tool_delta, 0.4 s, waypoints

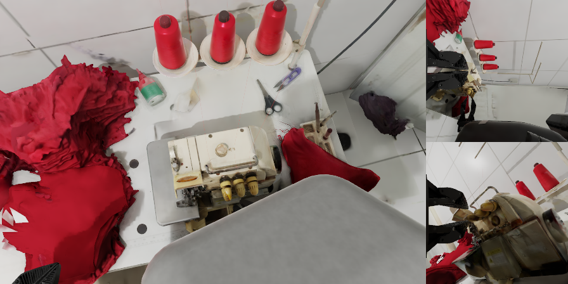R 60 672 64, -65 -3 76, -41 85 -31, 25. L -256 532 -48, 63 9 77, 77 0 -63, 0. Camera 856, 0 95 30, 100 0 0

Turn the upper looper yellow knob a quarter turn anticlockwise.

R509500497530517539499 L500500500500500500500
